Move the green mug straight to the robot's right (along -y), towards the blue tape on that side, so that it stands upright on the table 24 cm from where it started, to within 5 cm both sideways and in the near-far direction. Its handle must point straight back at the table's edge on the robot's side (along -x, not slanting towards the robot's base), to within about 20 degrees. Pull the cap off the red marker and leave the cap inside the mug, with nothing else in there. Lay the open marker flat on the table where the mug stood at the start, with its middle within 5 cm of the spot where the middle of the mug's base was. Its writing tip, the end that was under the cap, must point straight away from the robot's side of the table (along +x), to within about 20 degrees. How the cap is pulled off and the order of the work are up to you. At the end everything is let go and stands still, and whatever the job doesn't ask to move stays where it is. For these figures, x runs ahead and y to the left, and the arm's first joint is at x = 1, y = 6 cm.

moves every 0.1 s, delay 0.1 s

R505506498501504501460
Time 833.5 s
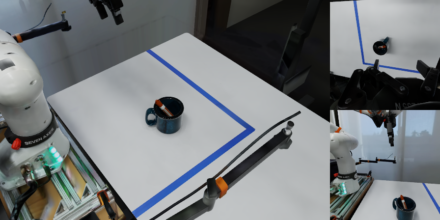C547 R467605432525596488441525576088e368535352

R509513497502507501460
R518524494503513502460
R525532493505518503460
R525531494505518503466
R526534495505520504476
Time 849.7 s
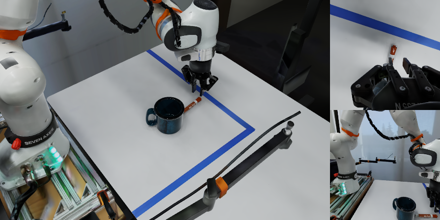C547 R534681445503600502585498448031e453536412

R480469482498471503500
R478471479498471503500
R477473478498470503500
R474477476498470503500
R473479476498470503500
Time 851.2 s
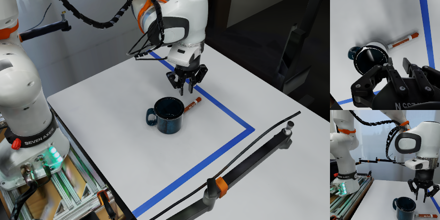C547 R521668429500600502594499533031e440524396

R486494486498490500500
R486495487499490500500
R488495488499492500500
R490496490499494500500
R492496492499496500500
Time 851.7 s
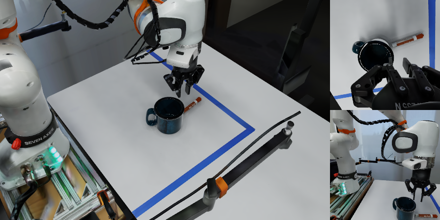C547 R518667427500600502591500542031e438523394

R493496493499497500500
R493497494
R493497494
R494497494
R496497496
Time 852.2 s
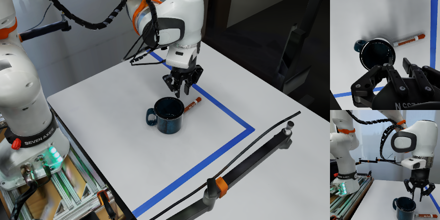C547 R517667426500600501590500544031e437522394

R498498498
hold
hold
hold
hold
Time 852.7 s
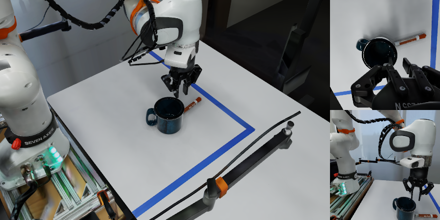C547 R516666425500600501589500545031e436522393

hold
R500508500
R501514500
R501527500499499500500
R503535501500498500500
R505533502
R506530502501498499500
R507525503
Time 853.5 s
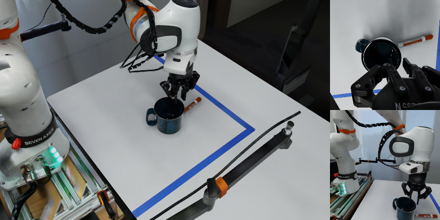C547 R515673424499600499589501547031e440524395

R507520504
R507517504
R508513504
R508509504
R508507504501500499468
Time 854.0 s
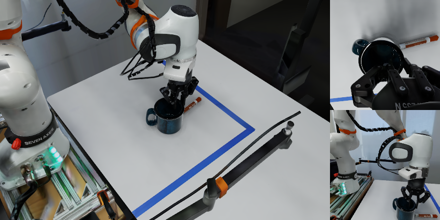C547 R515678424499600499588501547031e444526398

R508506504501500499468
R507506504501500500472
R506506503501500500482
R505507503501500500487
R505507503501500500487
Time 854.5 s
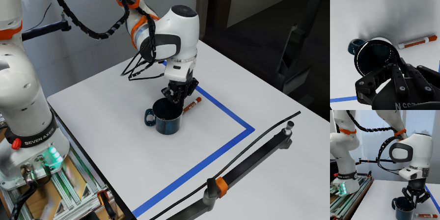C547 R515678424500600500588500548012e444526398

R505507503500500500487
R504506503
R504506502
R504506502
R504506502
R504499502
R504492502
R504487502
R503482502
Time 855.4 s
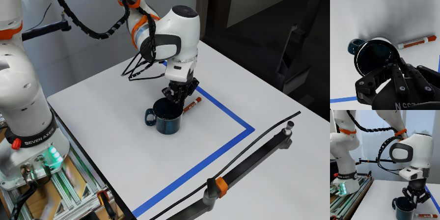C547 R516678425500600501588500548012e445526398

R502483502
R501484501
R500484500
R499485500
R499485500
R499485500
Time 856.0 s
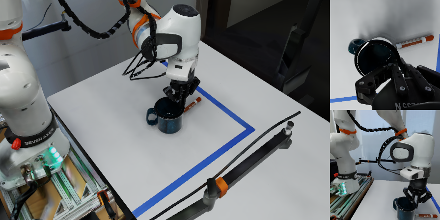C547 R517678425500600501588499548012e444526398

R499486500
R499489499
R498493499
R498498499
R498501499
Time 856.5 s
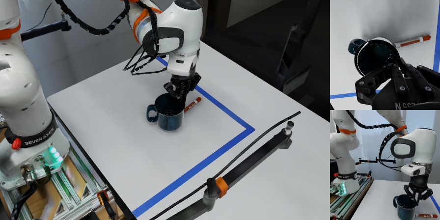C547 R517673425500600500588500548012e442525396

R497503499
R498503499
R498503499
R500502500
hold
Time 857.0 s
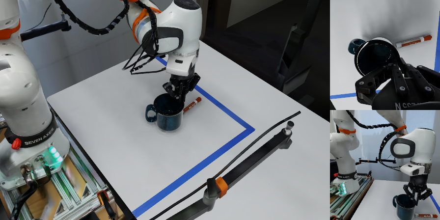C547 R516674425499600500588501548012e442525396

hold
hold
hold
hold
hold
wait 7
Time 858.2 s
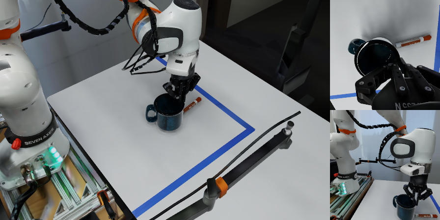C547 R517674425500600500588500548012e442525396

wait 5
R505500494501498500490
R509500489501496500490
R518500477500492500490
R527500467500488500490
R530500465500487500490
R533500462500485501490
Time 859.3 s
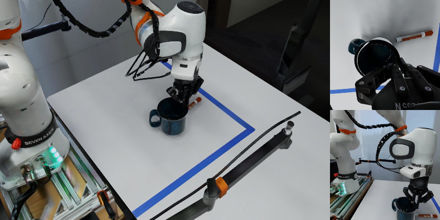C547 R521674419501600500585499553012e443525395

R533501463501484501490
R533501463501483502490
R532501463501483502490
R531501463501483503490
R530501465501483504490
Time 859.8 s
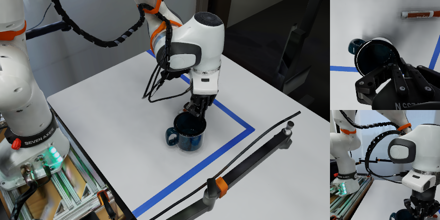C547 R532674404503600499573498568012e449527392

R530502465501483504490
R530503465501482504490
R527504469502484504490
R525505472502484504490
R524506475502484504490
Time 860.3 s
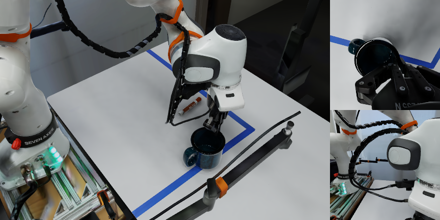C547 R543674390502600498558500581012e455530389

R518508482503487503490
R514509489503490503490
R508508496503493503490
R504507501503495503490
R502505504503497503490
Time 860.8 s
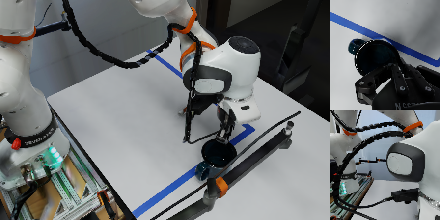C547 R548677382502600498548501588012e460534387

R502503504503498503490
R501503503503498502490
R501504502503498502490
R500504502503498502490
R500505502503499502490
R500505502503499502517
R500505502503499502517
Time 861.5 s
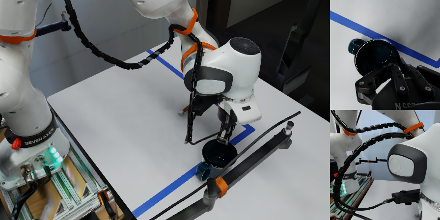C547 R549678383502600498547501588012e461534387

R500505502503499502517
R500505502503499503509
R499505501502499503500
R499505501502499503500
R499503501
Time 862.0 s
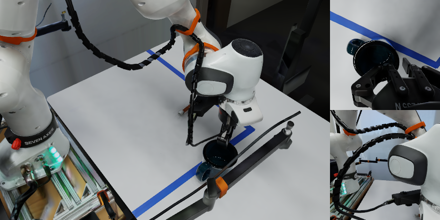C547 R549679383500600500547500588030e462535387

hold
hold
hold
hold
R499489500
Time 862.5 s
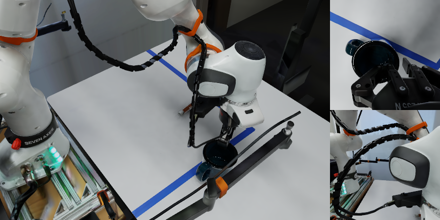C547 R549679383499600501546500589030e463535386

R499480500
R497467507500499499500
R493458513499497499500
R489463522499489499500
R484473527498481499500
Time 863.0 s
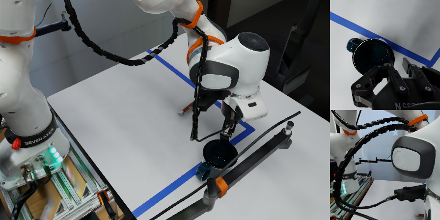C547 R550671387499600502543499590030e459533387

R480485533498475499500
R476494535498473500500
R475497538498472500500
R475498538498471499500
R476498538497471499500
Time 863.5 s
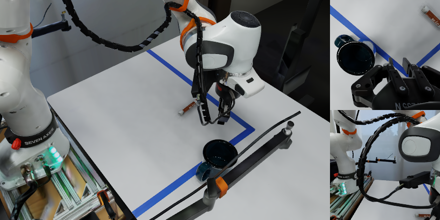C547 R546669401498600503516498599030e455530389

R477498538497471498500
R479501538498471497500
R479504538498471497500
R485503523498480497500
R487508523498480496500
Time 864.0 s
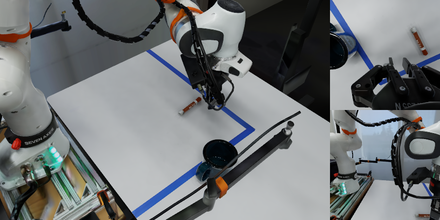C547 R539670418496600502480498598030e454530392

R488513525499479496500
R491513521499482496500
R490518526499481496500
R491522529499478495500
R493519525499481495500
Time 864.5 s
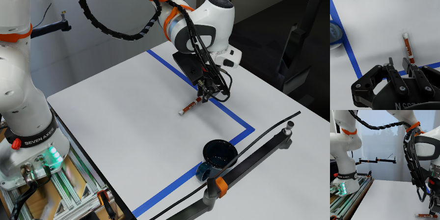C547 R535673428496600501458497591030e455531395

R493521525499481496500
R494520523499480496500
R496518521500481496500
R499517519500485496500
R501516516500489496500
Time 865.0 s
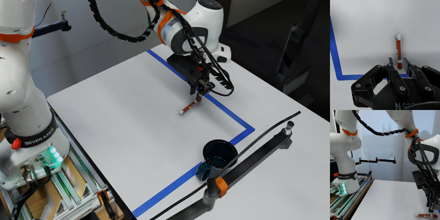C547 R530680437496600500438497578030e458534398

R503514513500491496500
R504513512500493496500
R504511510500494496500
R504509508500495496500
R504509506500496496500
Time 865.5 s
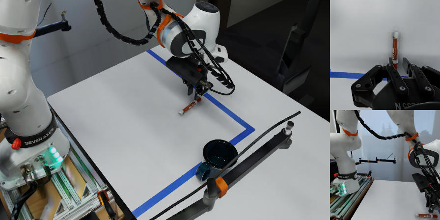C547 R529684441495600500431497573030e460536400

R504510505500497496500
R505511505500498496500
R505510505500498495500
R505507504499498495500
R505505504499499496500
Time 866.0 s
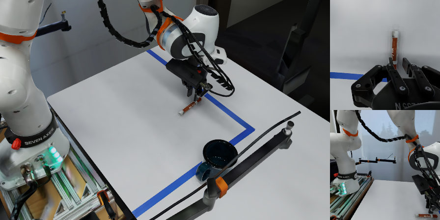C547 R529687442496600500430497571030e462538401

R505503503499499496500
R505502502499500496500
R505502501499500496500
R504502501499500496500
R502502500
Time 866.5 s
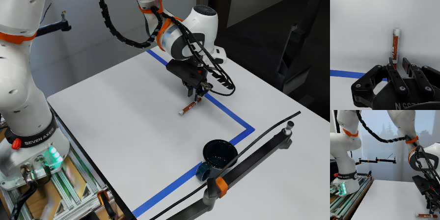C547 R530687443498600500429498570030e462538401

hold
hold
R498499498
R498499498
R497499499
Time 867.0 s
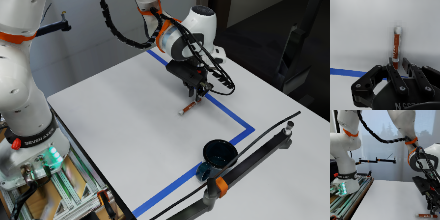C547 R531688443500600499429500571030e462539402

R497499499
R498498499
R498498499
R499497500
R499497500
R499497500
R499497500
R499498500
hold
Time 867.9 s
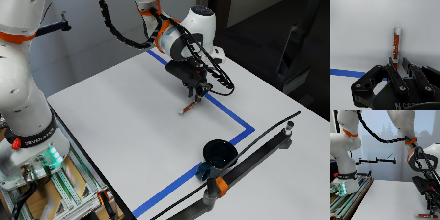C547 R530688443500600499429500571030e462539402

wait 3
R498504498
R496508496
R495513495
R496517495
R499519495501499500500
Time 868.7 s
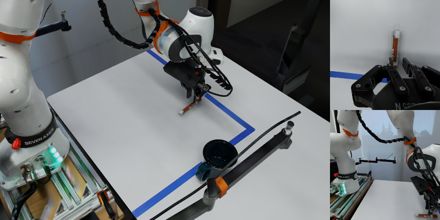C547 R528689442499600499429500571030e462538402

R501519496
R503519497
R504518498
R505517498
R506516499
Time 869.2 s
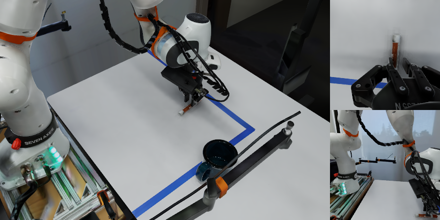C547 R527693441499600499429500570030e464540402

R506515499
R507513499
R507511500
R508509500
R508508500
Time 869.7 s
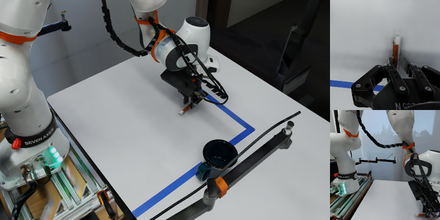C547 R526695441499600499429500570030e465541403

R508508500
R508508500
R507507500
R506506501
R505503501
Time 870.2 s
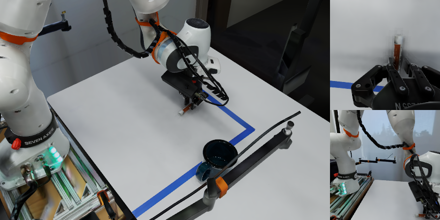C547 R527697440499600500429500570030e466542403

R503501501
hold
hold
R499499500
R498499499
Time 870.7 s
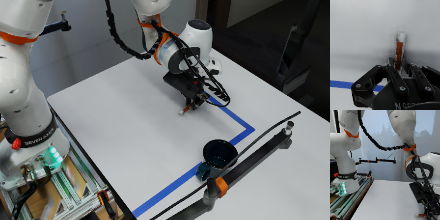C547 R529698441500600500429500570030e467543403

R498499499
R498499499
R498499499
R498499499
R498499499
R498499500
R498499500
R498499500
R498499500
R498499500
R498499500
R498499500500500500470
R498499500500500500470
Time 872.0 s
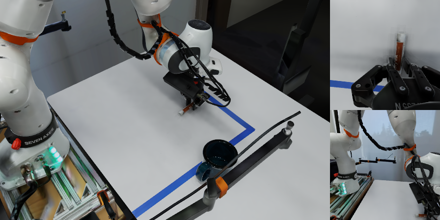C547 R528698441499600500428500570027e467543403

R499498500500500500473
R499498500500500500482
R499498500500500500483
R500498500500500500483
hold
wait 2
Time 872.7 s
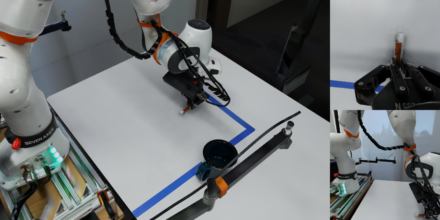C547 R528697441500600500428500570017e466543403

hold
R499494498
R498488498
R487485487500504500490
R477484477499508501490
R476487477499509501490
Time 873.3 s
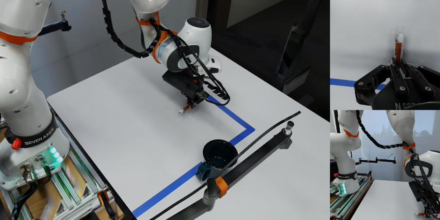C547 R527695439500600500429500570017e465541402

R472490474500512500490
R469493473501514500490
R471496474501514499490
R473500474501514498490
R475502475501514498490
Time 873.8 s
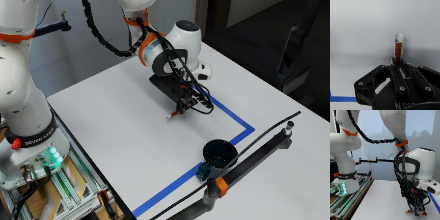C547 R516693429498600499437499578017e459535398

R482506482501511498490
R490508490501508498490
R498507496501506498490
R503507500501505498490
R505507502501504498490
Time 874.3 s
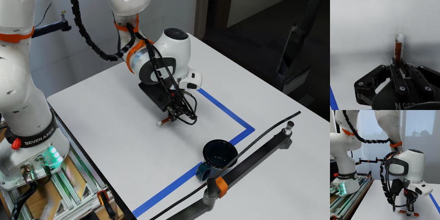C547 R509695423498600499443499582017e458533397

R506507502501504498490
R506508502501503499490
R506508502500503499490
R506508502500503499490
R506508503500503499490
R506508503501503499517
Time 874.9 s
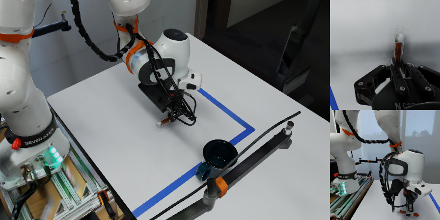C547 R509695423498600499444500583017e458534397

R506507504501503499517
R506506504500502499517
R505503503500502499509
R503502502
R501500501
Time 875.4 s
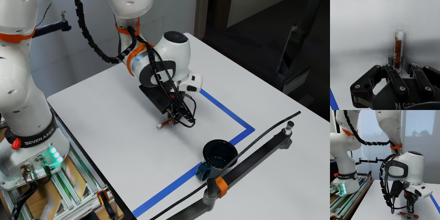C547 R510697423499600500446500584034e459535398

hold
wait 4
R501489501501506499500
R503479502501512499500
R506480506501513499500
R506483508500512500500
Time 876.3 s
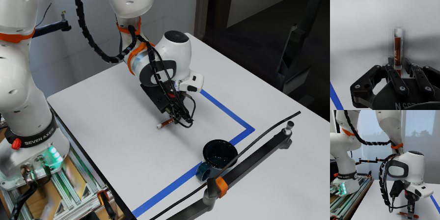C547 R513695424501600501454500589034e459535398

R504488508500510501500
R503493506499508502500
R503495504499508502500
R504496504498507503500
R503497503498506503500
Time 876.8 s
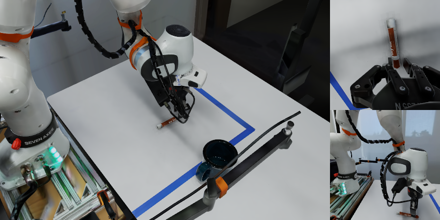C547 R516693427503600502463499593034e457534399

R501498502499527503500
R499499500500548504500
R497500499500564504500
R496500500500570504500
R496500501500573504486
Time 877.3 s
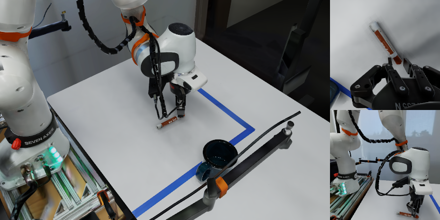C547 R517692428503600502513497599034e456534402

R495500501501574504486
R496500500501559504472
R496499500500543504482
R496500499500525504483e495501509
R496501499500513504494
